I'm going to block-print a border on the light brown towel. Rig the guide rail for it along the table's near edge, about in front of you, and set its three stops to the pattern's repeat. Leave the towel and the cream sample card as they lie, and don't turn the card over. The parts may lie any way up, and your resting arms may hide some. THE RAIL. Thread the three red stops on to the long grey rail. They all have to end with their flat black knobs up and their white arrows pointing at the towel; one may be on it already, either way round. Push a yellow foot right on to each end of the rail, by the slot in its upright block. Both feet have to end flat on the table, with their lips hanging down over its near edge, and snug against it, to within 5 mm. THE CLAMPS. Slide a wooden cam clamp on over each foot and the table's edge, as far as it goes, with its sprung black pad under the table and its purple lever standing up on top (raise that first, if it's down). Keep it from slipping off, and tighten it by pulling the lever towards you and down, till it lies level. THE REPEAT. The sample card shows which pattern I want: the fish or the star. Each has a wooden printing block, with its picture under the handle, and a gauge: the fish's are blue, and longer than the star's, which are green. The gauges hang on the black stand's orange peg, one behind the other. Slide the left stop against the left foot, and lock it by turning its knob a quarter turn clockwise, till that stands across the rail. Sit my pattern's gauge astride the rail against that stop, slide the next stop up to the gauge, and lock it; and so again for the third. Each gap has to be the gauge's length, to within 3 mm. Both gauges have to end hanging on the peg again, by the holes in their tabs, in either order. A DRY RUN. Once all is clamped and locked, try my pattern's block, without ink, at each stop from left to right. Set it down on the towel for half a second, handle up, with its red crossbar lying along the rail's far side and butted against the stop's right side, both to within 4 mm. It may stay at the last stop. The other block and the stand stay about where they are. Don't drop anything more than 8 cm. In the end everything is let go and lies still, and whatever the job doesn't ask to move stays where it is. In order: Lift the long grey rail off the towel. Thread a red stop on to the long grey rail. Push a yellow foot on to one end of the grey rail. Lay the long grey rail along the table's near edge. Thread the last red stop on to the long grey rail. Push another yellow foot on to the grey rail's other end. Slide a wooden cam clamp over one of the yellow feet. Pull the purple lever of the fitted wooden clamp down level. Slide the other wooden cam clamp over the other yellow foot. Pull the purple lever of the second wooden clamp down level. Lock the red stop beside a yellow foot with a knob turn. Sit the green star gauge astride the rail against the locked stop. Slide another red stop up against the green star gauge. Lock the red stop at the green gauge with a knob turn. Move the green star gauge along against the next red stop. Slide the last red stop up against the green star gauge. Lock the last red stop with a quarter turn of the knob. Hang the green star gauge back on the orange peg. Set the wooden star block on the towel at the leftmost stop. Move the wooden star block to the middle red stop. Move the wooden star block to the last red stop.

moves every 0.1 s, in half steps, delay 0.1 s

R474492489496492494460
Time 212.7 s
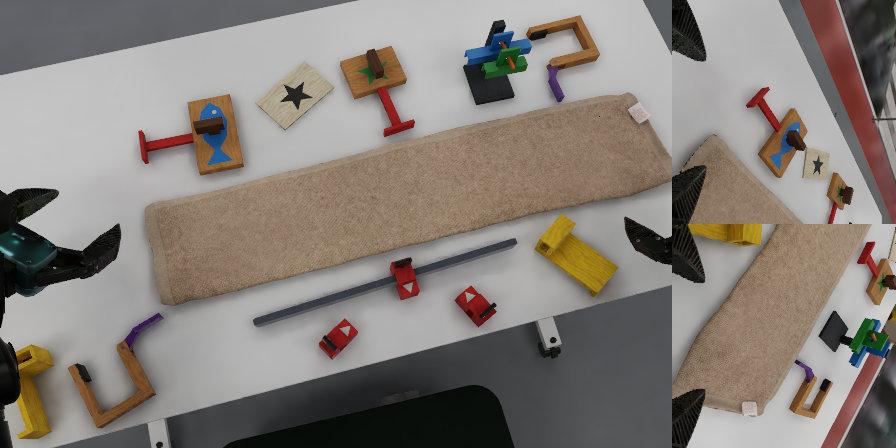C570 R609699342464565567572473565095e601652218 L419694332534560573589505454095e433649208

R448482480492484487460
R432476477492480485460e535484482
R430478476492480485460e545480486
R431484473491480484471
R427484473491478484481
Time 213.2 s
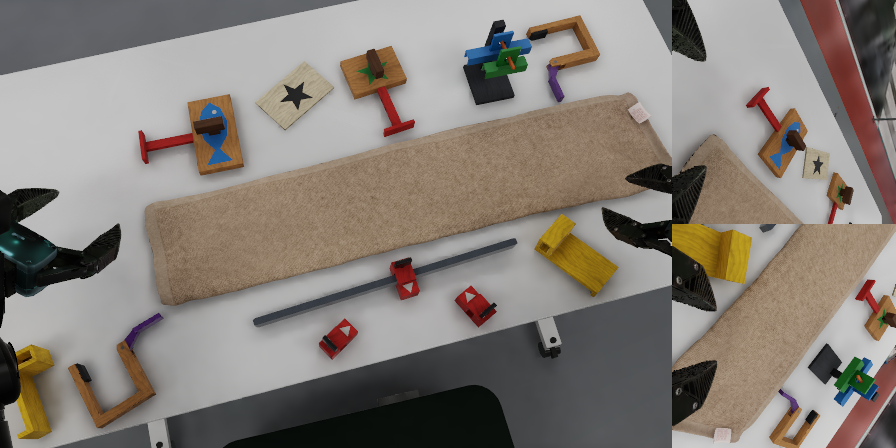C570 R596695337464573557560471575045e606650216 L419694332534560573589505454095e433649208

R429486474491478484491
R429488474491480484500
R426490475492480487500e527490526
R425490477492478487500e527490534
R428494476491478484500
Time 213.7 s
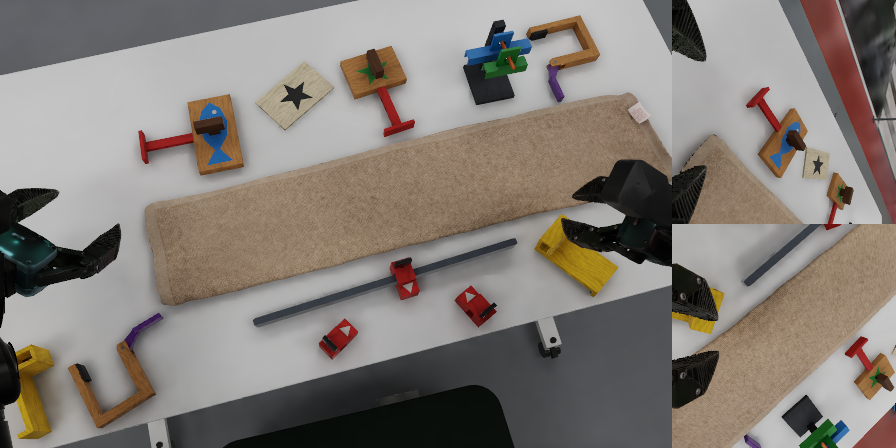C570 R581692331465582546544471585031e611648219 L419694332534560573589505454095e433649208

R425494477491478484500
R425494477492478485500
R427496478492478485500
R426498475492478485500
R425498477492480485500
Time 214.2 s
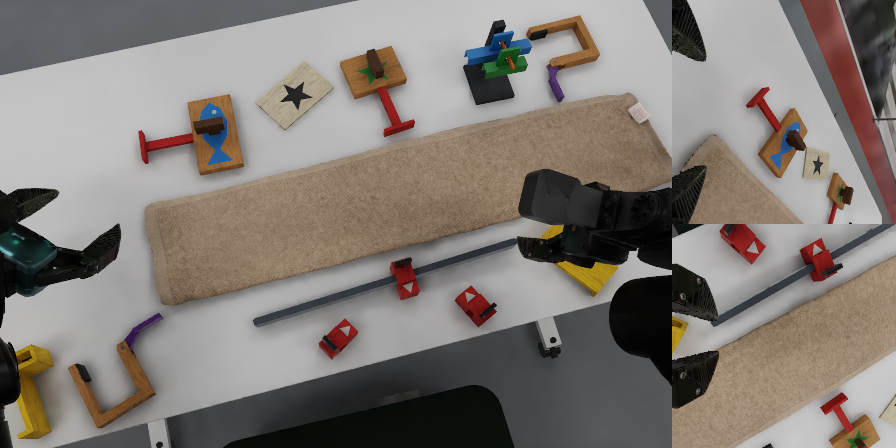C570 R564692325471590532524475594031e614648231 L419694332534560573589505454095e433649208

R428500476491480484500
R427500478491478484500e483494576
R429500478492478485500e478492577
R431500479492478485500
R430504476491480484500
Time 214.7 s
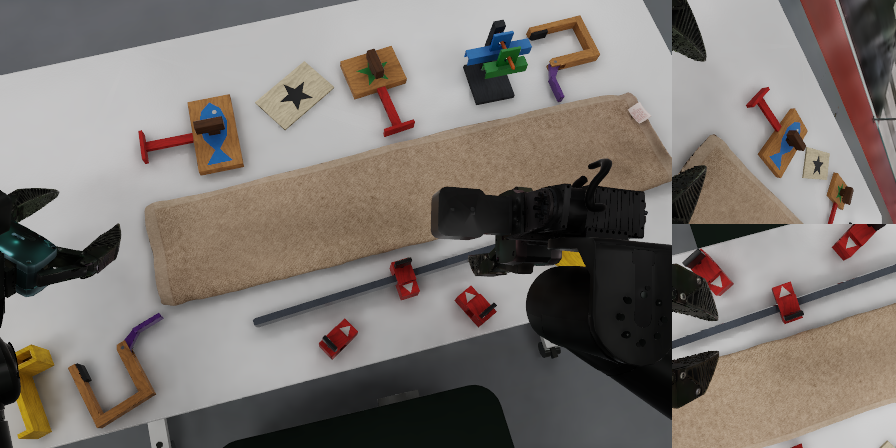C570 R547692318479596520504481598031e609647248 L419694332534560573589505454095e433649208

R429506478492480485500
R429506480492478485500
R438508483493478483500e463430629
R464502494497486489500
R468502496499488489500
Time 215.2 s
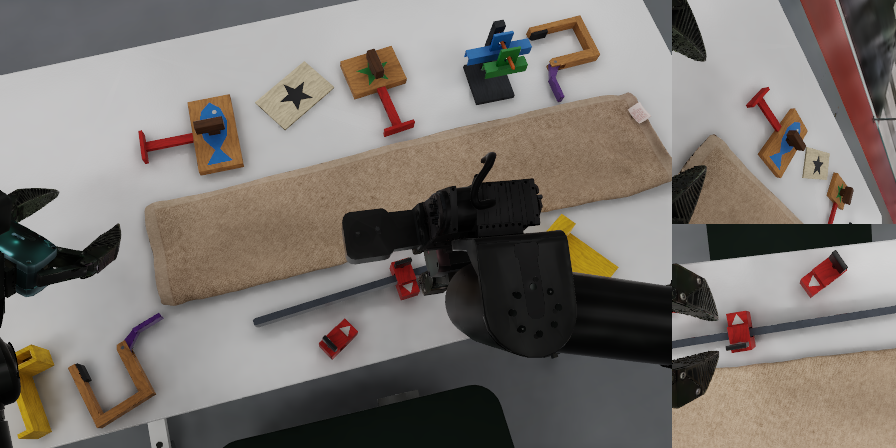C570 R528694311490599507484491598031e600638274 L419694332534560573589505454095e433649208

R462508487495488490500
R456510485495488490500
R477504494497494495500
R481504494499494496500
R481504494497494495500
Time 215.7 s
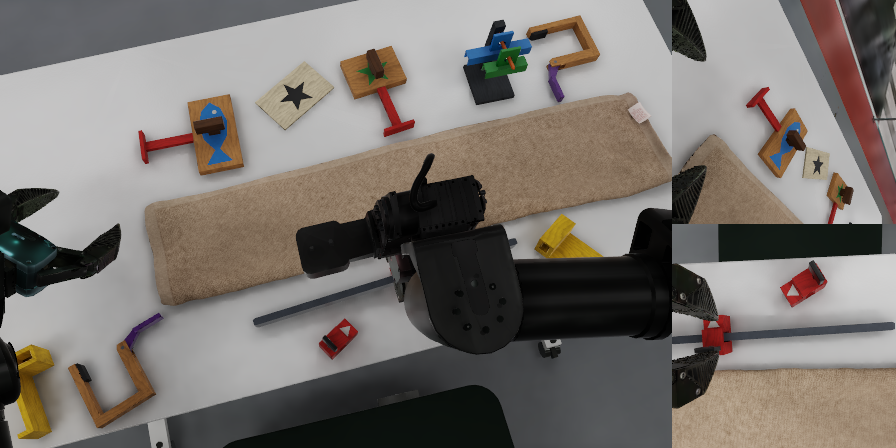C570 R521695309496600504476496597031e591633282 L419694332534560573589505454095e433649208

R477504492497492495500e473480525
R482502496499494496500e479478525
R486502497499496496500
R487504496499496497500
R487504496499496497500
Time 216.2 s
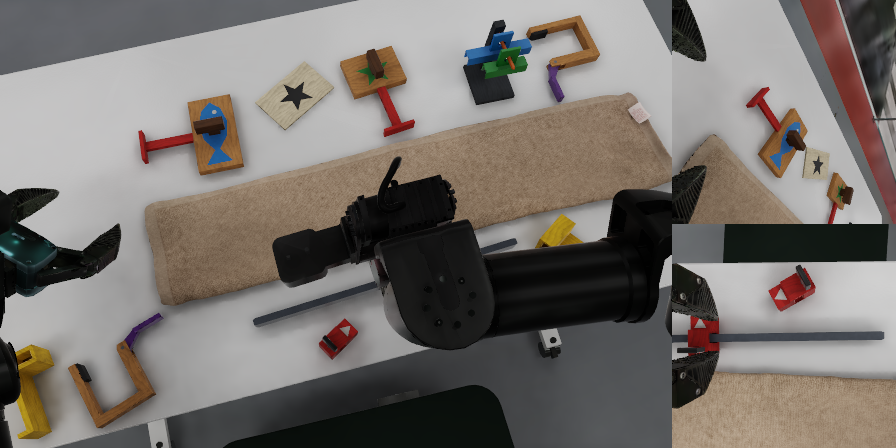C570 R517696308500600502471498596031e586630286 L419694332534560573589505454095e433649208

R487504494497496497500e481480519
R491502495e487476521
R497496503
hold
hold
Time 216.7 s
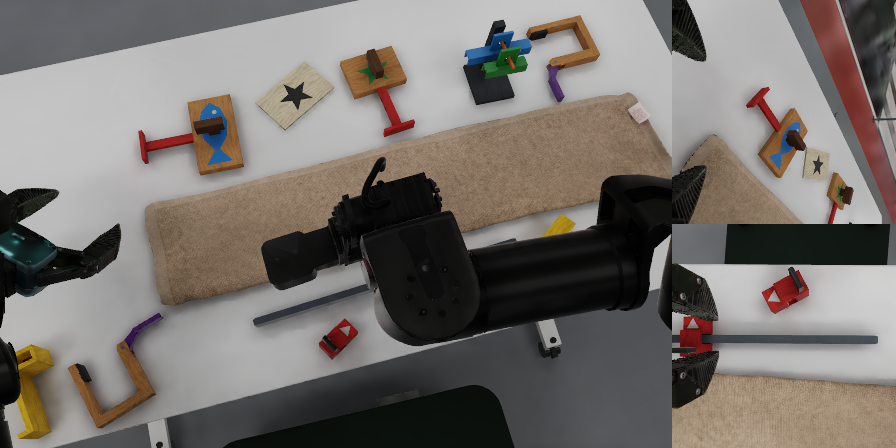C570 R515697307501600500470500595031e583628288 L419694332534560573589505454095e433649208

hold
R497526501
R498554506502502501500
R502562501
R501552496
R501530498
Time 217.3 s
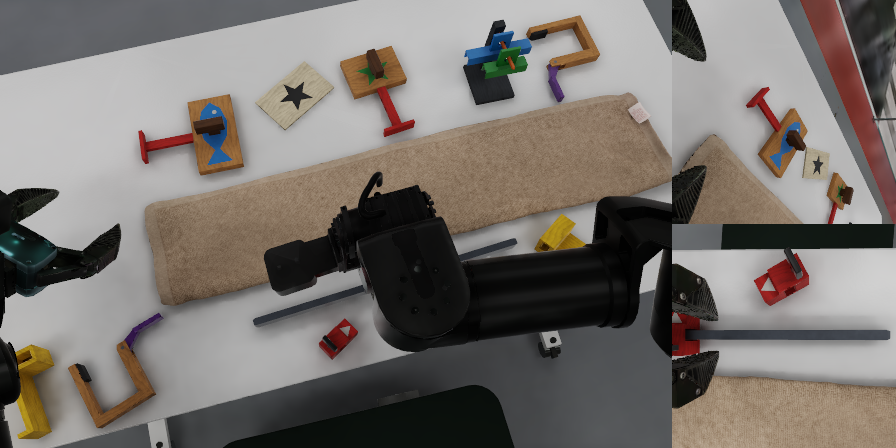C570 R514706308501600502470499595031e583632285 L419694332534560573589505454095e433649208

R501516498
R500506500500500500469
R500502500500500500469
R500502500500500500478
R500502500500500500491
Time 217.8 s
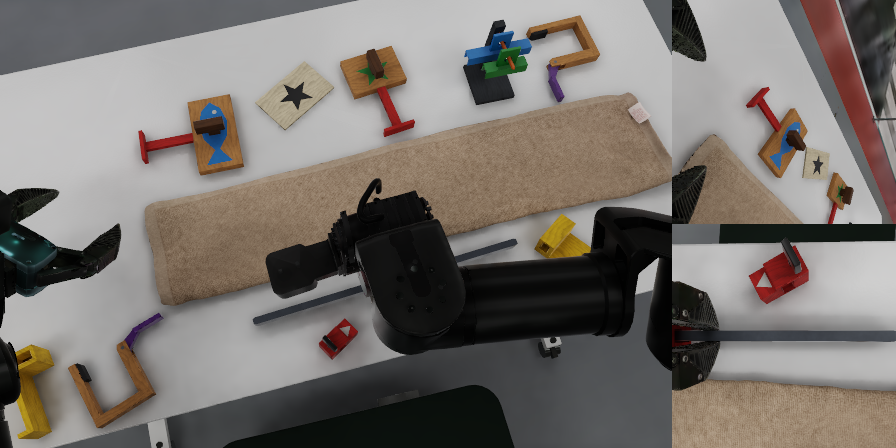C570 R514709308501600501470499596010e582634283 L419694332534560573589505454095e433649208

R501502498500500500491
R501502498500500500491
R501470498 L515500492499510504474
R500440500 L530502485497518508474
R497422508 L536504480499522510478
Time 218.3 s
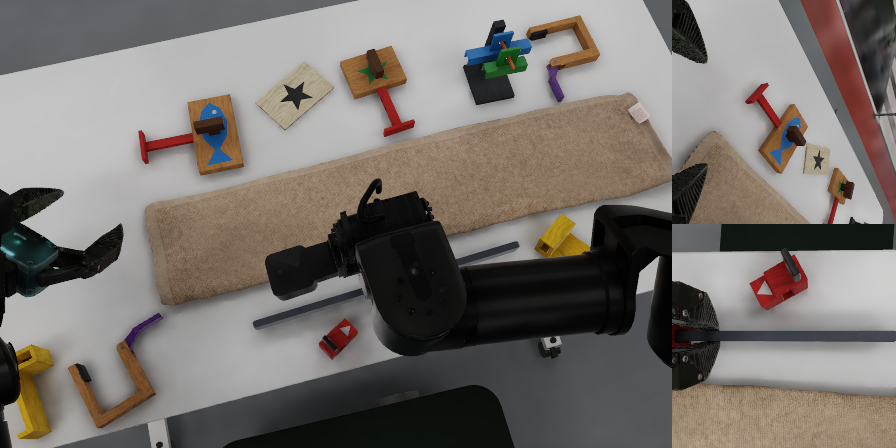C570 R515708306501600500470501596010e582633284 L420694332535560572588506453093e432649208

R499448510 L526504485497516508489
R503462511502484501491e518460529 L534506480497520509500
R509462510500470500491e531456527 L549504474497530514500
R509466518502462501491 L559506469497536516500
R507482517502462501491 L558506467495536515500
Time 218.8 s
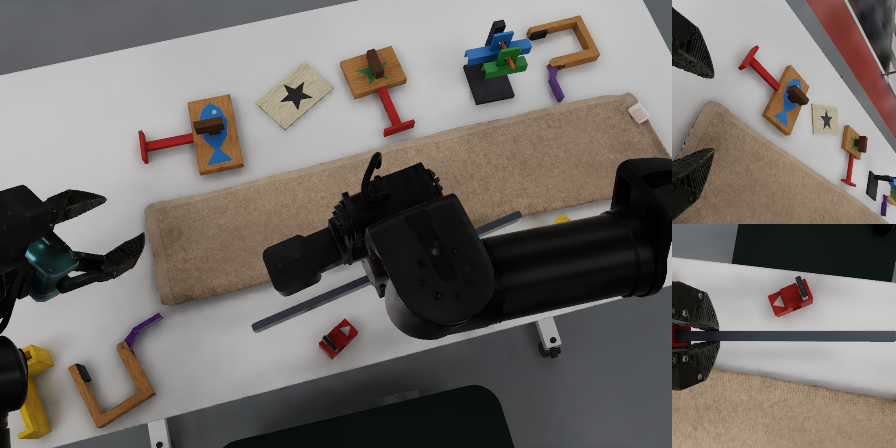C570 R515694308501600500457500590010e586623291 L431694326544565562574513434070e429647206

R508490513500464500491 L558506467495536515500
R508490515502464501491e532466513 L556506470497536516500
R507490517501464503491e531462515 L558504471497536516500
R509488518502462501491 L558502471497536516500
R511490516501462498491 L558502471499536516500
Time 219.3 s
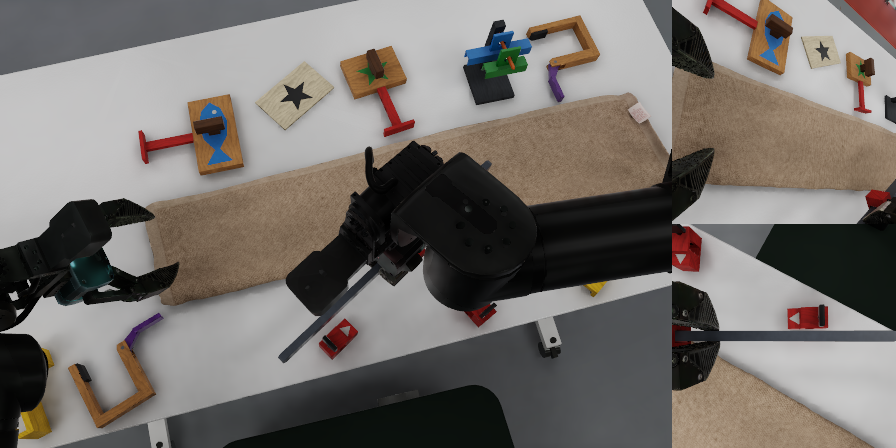C570 R515692311500600500428499570010e594617294 L446696318552574544547518414070e424644206

R510492514501464498491 L558502473497536516500
R511492518500464500491 L558502471497536514500
R509492516500464500491 L558500473497536514500
R511492518502464501491 L556502470497536516500
R509492516502462501491 L558502473499536516500
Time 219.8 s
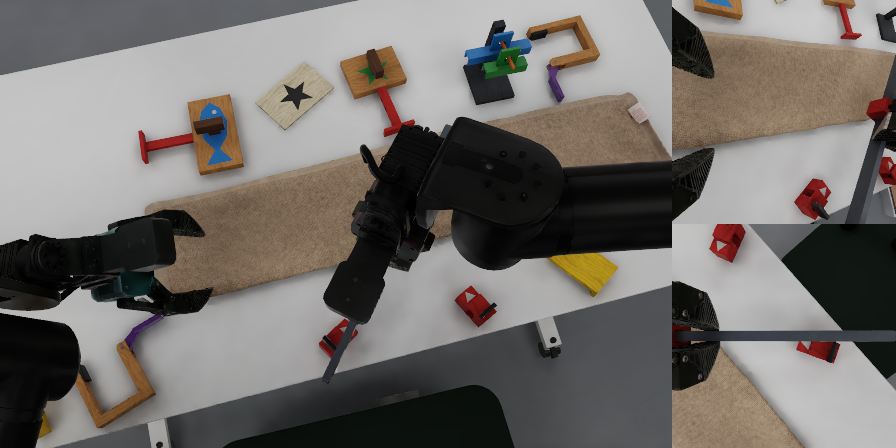C570 R516690313500600500410500544010e599611295 L458697311553581527519520404070e422642209

R511492516501464498491 L558502473499536516500
R509492518501464498491 L558502471497538516500
R509492518502464501491 L558500473497538514500
R509492518502464501491 L559500474497536514500
R511492516501464498491 L559500474497536514500
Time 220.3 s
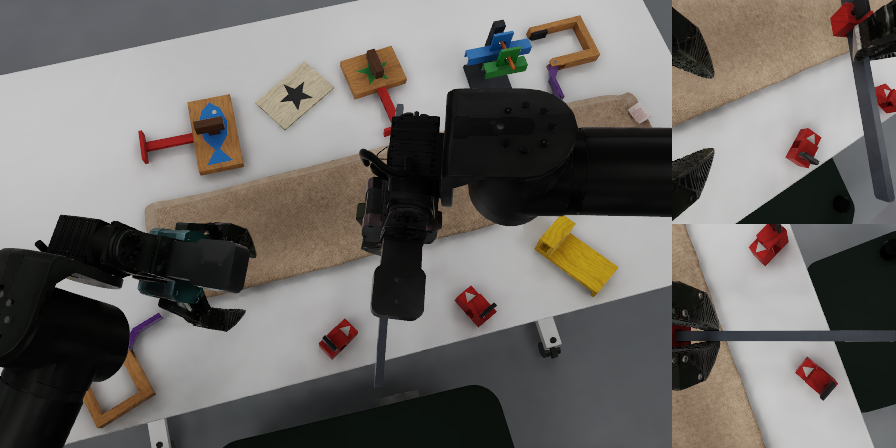C570 R518689315499600500400499507010e600606297 L473698303545589507481517403070e422641216

R509492518501464498491 L562500472497536514500
R505492516500464500491 L561500474499536515500e506488546
R506492515502462501491 L561500474499536515500e504484552
R506490515502462501491 L556500472497538516500
R505492516501462498491 L558502473497538516500
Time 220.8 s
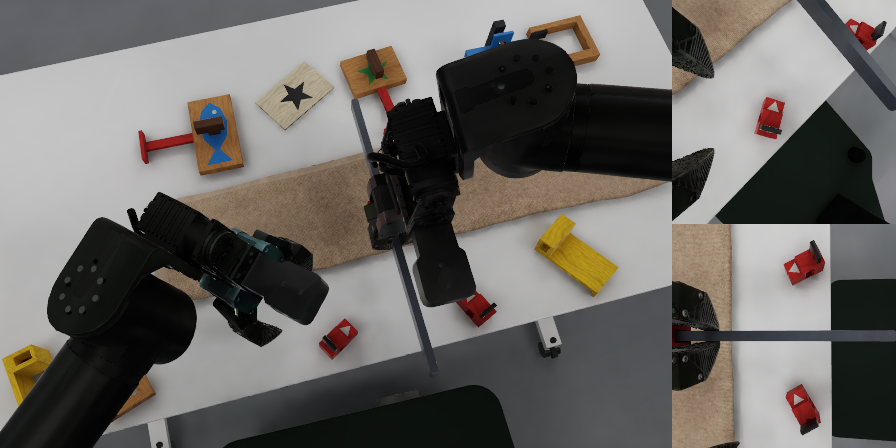C570 R519687318499600499404499472010e598601299 L488698295533594492450510414070e425639227

R506492519501464498491e478494508 L561502474497536514500
R505492516502466501491e481496506 L557502475497534514500e520482559
R501494511501480503491 L535500484499522510500e501472547
R503492511502478501491 L509498497501508504500
R504490514502468501491
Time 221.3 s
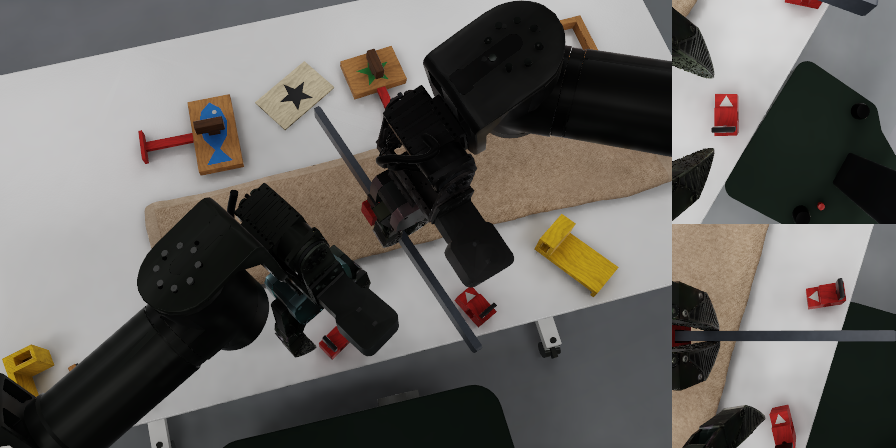C570 R521686320500600499416499446010e594599300 L499699290520596482429502429070e430637238

R503490516503462499491 Le485480514
R503490516501462498491 Le482474517
R501490515500462500491 L495500503
R503488518502464501491
R503488516502464501491
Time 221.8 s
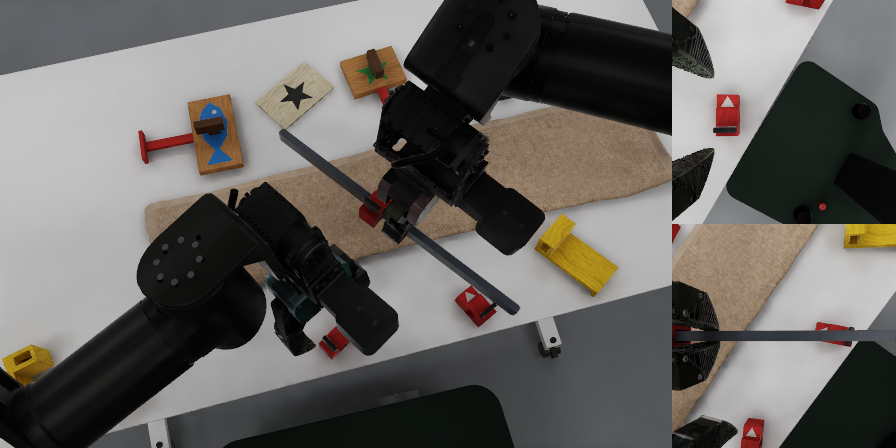C570 R522685321501600499436499423010e588597302 L499698290520597483429502429070e428634240

R499488515502462501491 Le484474516
R500490513499462502491 Le483470520
R497490509499462502491e494472506 L493498502
R500488513502462501491
R505486516504460499491
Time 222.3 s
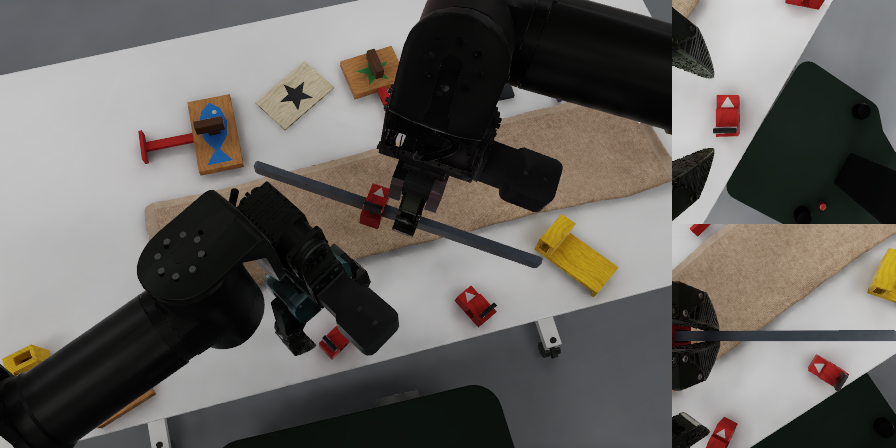C570 R523683324500600498469498405010e584594303 L499698290520597483429502429070e426631242

R508490513504462499491 Le489478513
R509492516504460499491e511424504 Le489476515
R511492516503460499491e508418503 L497500503
R520490522504462495491
R517490518503462497491
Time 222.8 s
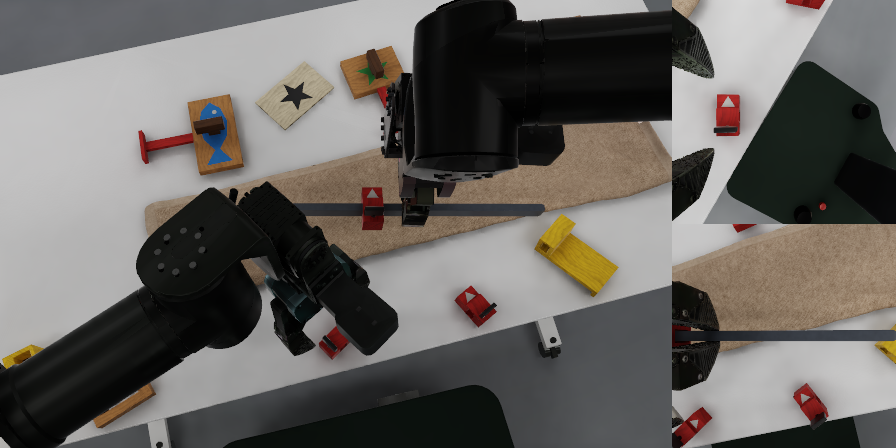C570 R523682326500600499504499400010e586581304 L499698290520597483429502429070e424628244

R512492515503462499491
R511494512503478499491 Le492484510
R508496507503494499491 Le492484510
L496498501
hold
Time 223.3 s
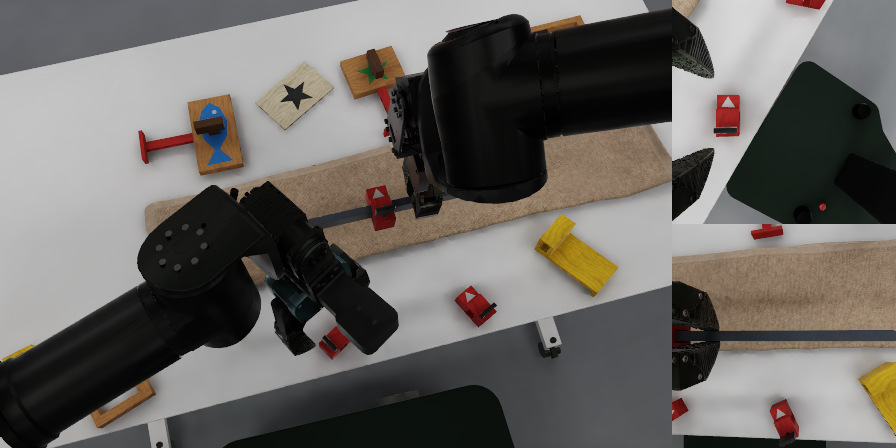C570 R525681328501600500524500403010e587574303 L499699290520597483429502429070e424626245

hold
hold
hold
hold
hold
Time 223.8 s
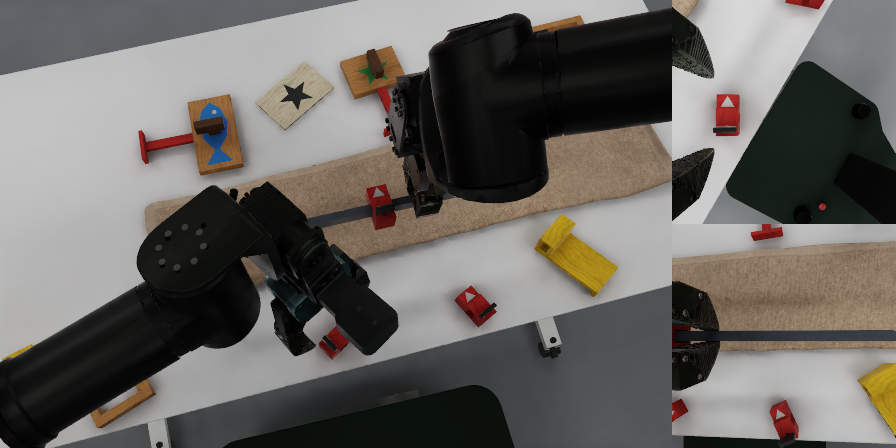C570 R525680328501600500523500403010e587574303 L499698290520596483430502429070e424626245

hold
L504526495
L505552491502498501500
L505562485
L510558482
L508538490
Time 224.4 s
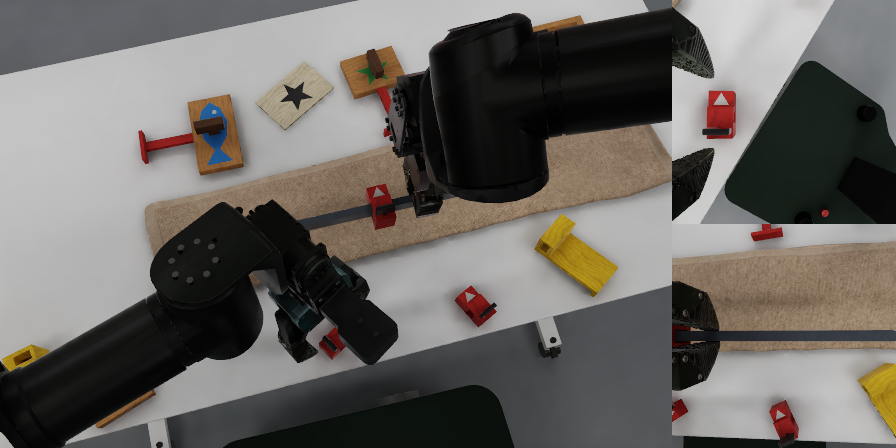C570 R525680328501600500523500403010e587574303 L500707289520597484431502428070e425628244

L505520491
L503508497499500502460
L503504499500500500460
L503502497500500500460
L501502498500500500460
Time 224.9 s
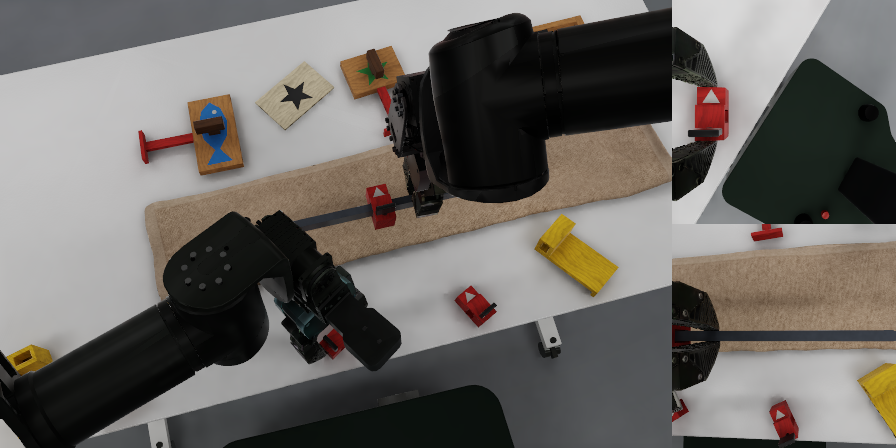C570 R525680328501600500523500403010e587574303 L501711288519597484430502428049e426630243

L501502498500500500460
L501502498500500500460
L496472499
L494442500
L492424506500498500490
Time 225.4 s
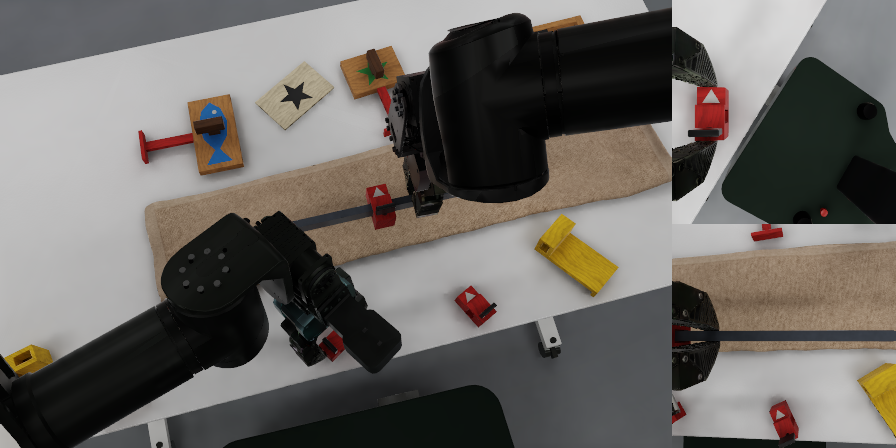C570 R525680328501600500524500403010e587574303 L500708287519597483430501428050e425629243

L493446508
L480452508502494501490
L465446505502490501490
L456434511503488499490
L468454508502490501490e470466496
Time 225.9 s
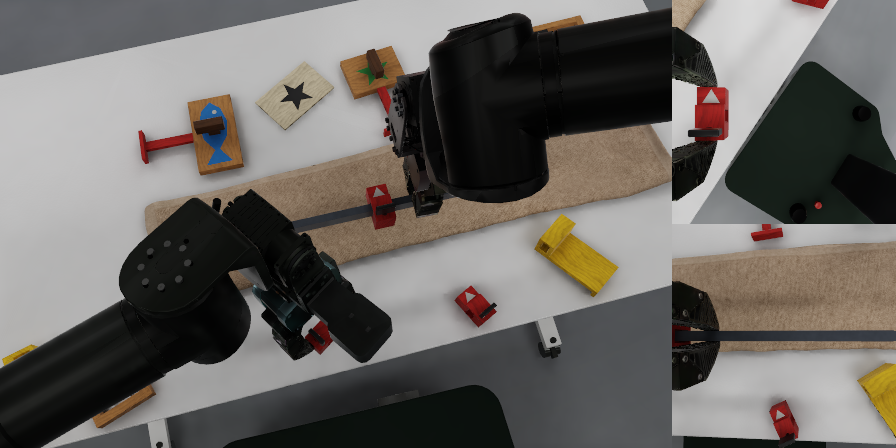C570 R525680328501600500524500403010e587574303 L495694288520597484434501425050e419624242

L468456508502490501490e469462498
L463448504502490501490
L454438510502488501490
L470454509502492501490
L466458512502488501490
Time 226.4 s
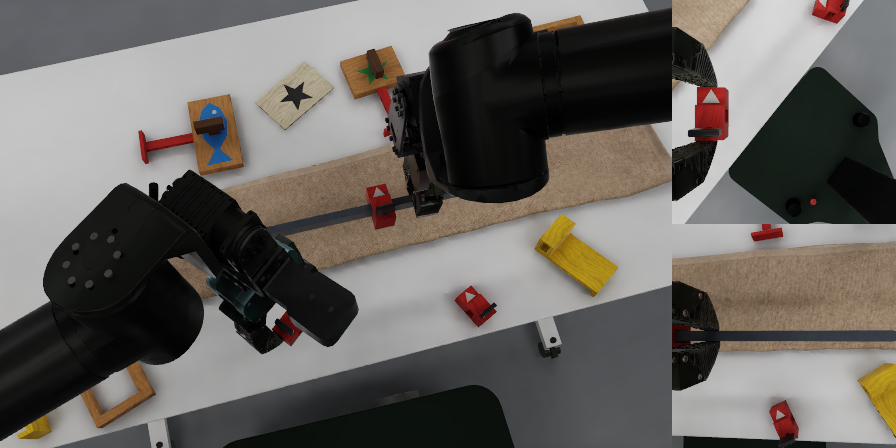C570 R525680328501600500524500403010e587574303 L486682289521597487441502419050e412617239

L456452511502484501490e470458488
L446442518504480501490e465450484
L464460513503488503490
L465470518502482501490
L454470523500472500490
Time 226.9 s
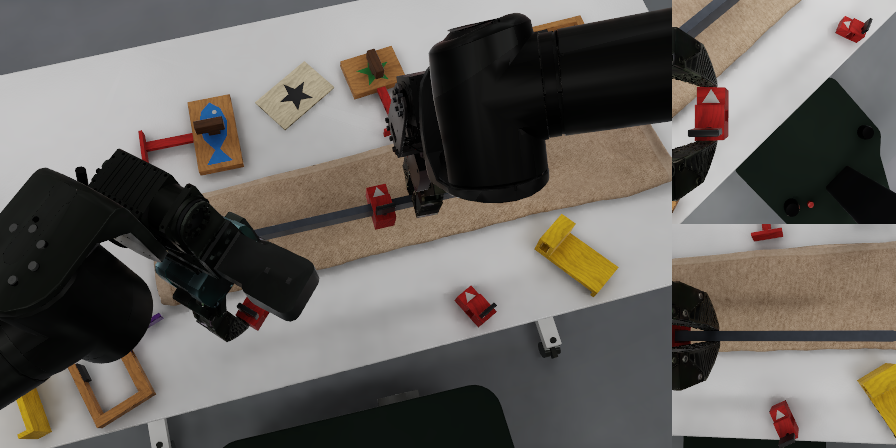C570 R525680328501600500524500403010e587574303 L477672291522597490453502412050e406609236

L442472535502462501490
L445482538502462501490e485474487
L452496541501460498490e491482495
L456504542500460500490
L472518545500460500490
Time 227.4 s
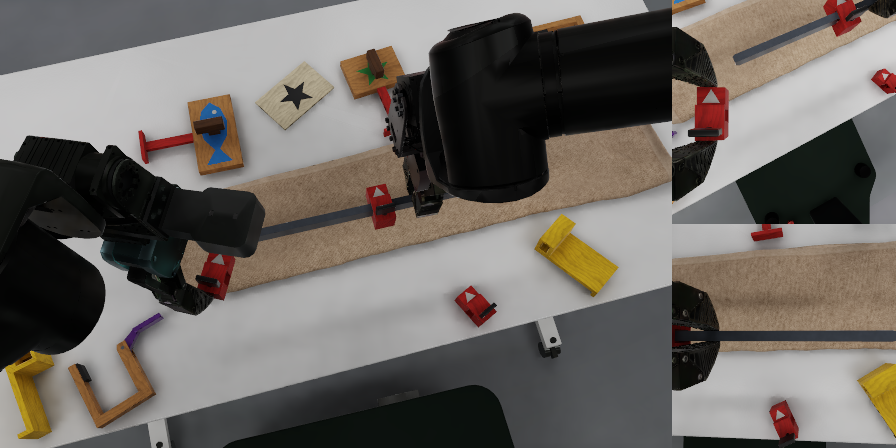C570 R525680328501600500524500403010e587574303 L466668299524597497480502402050e403605233

L484528547501462498490
L506536540499470497490
L516536533499476497490
L523532527499484497490
L513520513500492500490
